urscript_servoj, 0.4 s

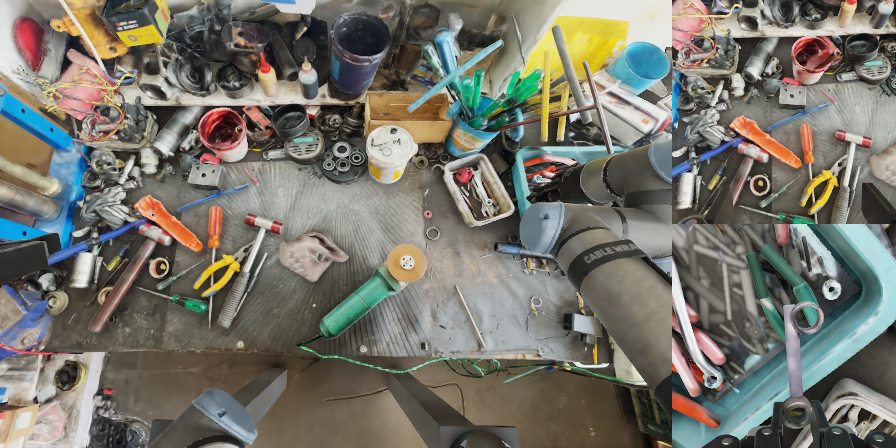R joints -94 -107 -113 -38 95 128, 571 -456 98, 22 7 -97, -73 67 -12, 22. L joints -44 -53 -111 -86 69 42, 376 362 428, 49 -1 -87, 0 -100 1, 88. Camera 294 -10 795, 28 1 -96, 2 -100 -1
servoj([-1.6404, -1.8652, -1.9673, -0.6639, 1.6558, 2.2332]) # right
rq_move(191) # right
servoj([-0.7698, -0.9196, -1.9348, -1.4929, 1.2040, 0.7270]) # left
rq_move(0) # left

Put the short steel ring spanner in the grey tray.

servoj([-1.4549, -1.8467, -1.9914, -0.6215, 1.5877, 2.7918]) # right
rq_move(255) # right
